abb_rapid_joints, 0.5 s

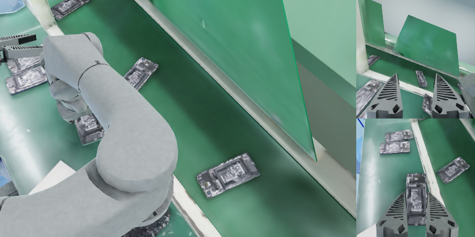R joints 33 -28 -100 -117 101 -58 -24, 346 100 60, 7 34 -94, 98 -21 -1, 71. L joints 124 -14 -14 -167 -25 30 -8, 342 271 202, 92 0 -39, 14 -93 33, 119. Camera 262 -451 834, 31 43 -85, 81 -59 0
T_ROB_R: MoveAbsJ [32.7,-28.1,-100.1,-116.9,101.1,-58.2,-24.2], vmax, fine, tool0;
T_ROB_R: g_MoveTo 70.9;
T_ROB_L: MoveAbsJ [123.6,-14.3,-14.0,-167.5,-25.1,30.1,-8.1], vmax, fine, tool0;
T_ROB_L: g_MoveTo 119.3;

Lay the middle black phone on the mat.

T_ROB_R: MoveAbsJ [31.1,-20.7,-103.2,-116.6,89.8,-58.5,-15.5], vmax, fine, tool0;
T_ROB_R: g_MoveTo 36.3;
T_ROB_L: g_MoveTo 119.1;
